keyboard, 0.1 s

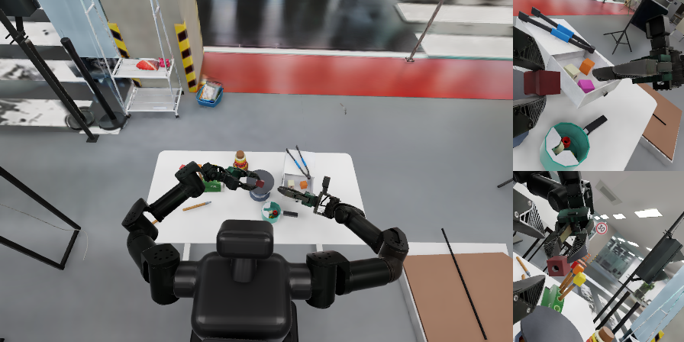R 132 1088 625, -93 -2 37, 22 78 59, 47. L 30 1097 662, 81 57 13, -35 66 -66, 30. Camera 1339, 2 83 55, 100 -2 0

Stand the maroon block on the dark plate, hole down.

L> a1 f3 w4 i1 e1 j4 x30
